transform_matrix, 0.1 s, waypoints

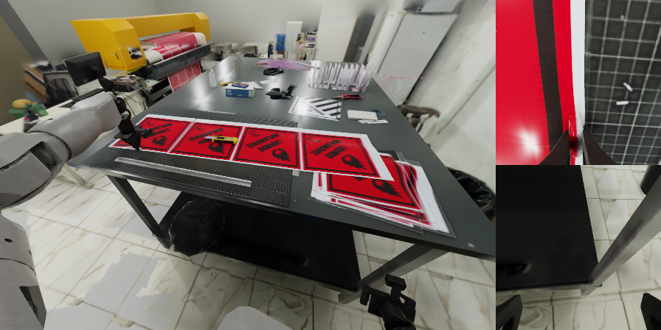R 451 -272 -220, 80 -5 -60, 4 -99 14, 89. L 521 830 16, 1 1 -100, -97 -24 -1, 9. Base. Head 24 42. Camera 127 80 511, 67 30 -68, 41 -91 -1
right matrix: 0.598 0.041 0.801 0.451 0.133 -0.990 -0.049 -0.272 0.790 0.136 -0.597 -0.220; gripper: 0.089
left matrix: 0.241 -0.970 0.014 0.521 -0.971 -0.241 0.007 0.830 -0.004 -0.015 -1.000 0.016; gripper: 0.009
base: 0.000 0.000 0.000
head: 0.422 0.740

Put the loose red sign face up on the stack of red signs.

right matrix: 0.599 0.038 0.800 0.451 0.131 -0.990 -0.051 -0.272 0.790 0.135 -0.598 -0.220
left matrix: 0.254 -0.959 0.126 0.540 -0.967 -0.250 0.045 0.840 -0.012 -0.134 -0.991 0.177; gripper: 0.000
base: 0.000 0.000 0.001
head: 0.422 0.742
